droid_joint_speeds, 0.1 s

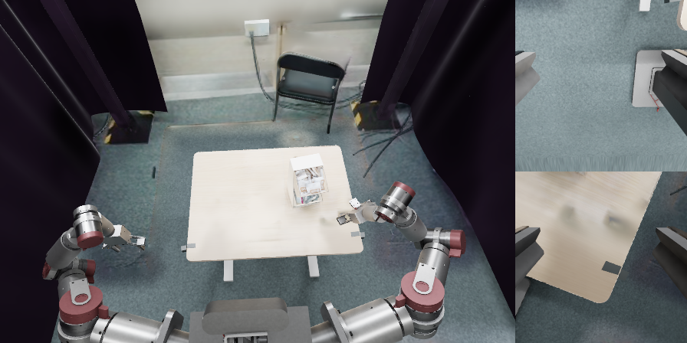R joints 155 -41 -106 -113 66 129 25, 418 -394 243, 43 1 -90, 39 -90 18, 76. L joints 36 47 -66 -115 -79 129 -69, 318 466 219, 1 -2 -100, 2 -100 2, 82. Camera -84 -30 1398, 53 0 -85, -4 -100 -2

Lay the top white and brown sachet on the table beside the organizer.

[0.30, -0.52, -0.44, 0.44, -0.74, -0.19, 0.33, 0.13, 0.00, 0.00, 0.00, 0.00, 0.00, 0.00, 0.00, 0.01]
